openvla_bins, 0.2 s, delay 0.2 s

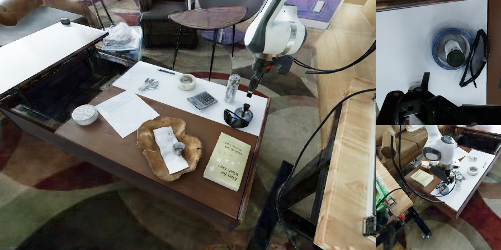R 293 -149 834, -8 72 69, -52 57 -64, 88. Camera 688, 3 -64 -77

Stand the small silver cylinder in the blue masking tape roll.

128 128 128 128 128 128 255
